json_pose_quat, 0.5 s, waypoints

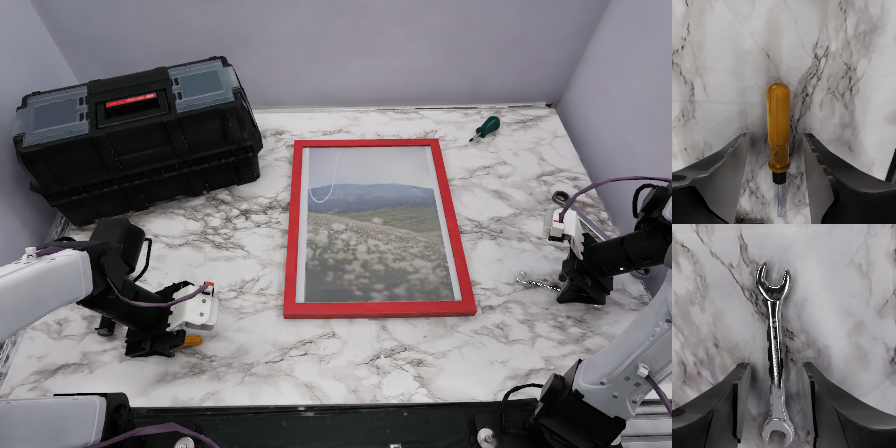R 247 -413 18, 22 54 -81, 91 -40 -2, 40. L 170 261 23, 1 -46 -89, -100 -1 -1, 44. Camera -115 0 707, 60 -1 -80, -3 -100 -1
{"right": {"position": [0.247, -0.413, 0.018], "rotation": [0.176, -0.800, -0.516, -0.251], "gripper": 0.040}, "left": {"position": [0.170, 0.261, 0.023], "rotation": [0.164, 0.689, -0.685, 0.169], "gripper": 0.044}}

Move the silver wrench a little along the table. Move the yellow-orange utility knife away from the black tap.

{"right": {"gripper": 0.000}, "left": {"position": [0.170, 0.261, 0.026], "rotation": [0.165, 0.689, -0.685, 0.169], "gripper": 0.000}}
